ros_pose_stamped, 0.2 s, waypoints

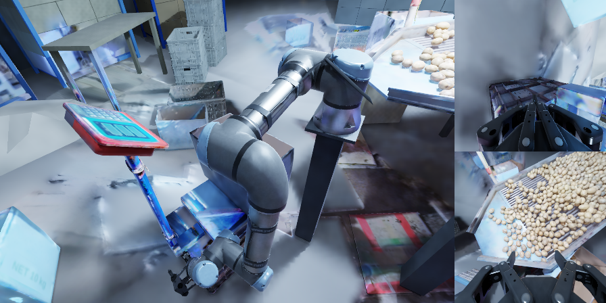R 379 -299 419, 47 1 -88, 4 -100 1, 88. L -528 596 -503, 18 55 -82, 18 80 58, 0. Camera -751 167 503, 60 45 -66, 54 -84 -8
right_pose: {position: {x: 0.3793, y: -0.2987, z: 0.4186}, orientation: {x: -0.970, y: -0.018, z: -0.241, w: 0.001}}
right_gripper: {position: 0.0876}
left_pose: {position: {x: -0.5283, y: 0.5958, z: -0.5025}, orientation: {x: 0.111, y: 0.946, z: 0.298, w: 0.059}}
left_gripper: {position: 0.0002}

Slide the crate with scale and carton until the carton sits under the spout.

left_pose: {position: {x: -0.4973, y: 0.6007, z: -0.5078}, orientation: {x: 0.111, y: 0.946, z: 0.296, w: 0.075}}
left_gripper: {position: 0.0000}
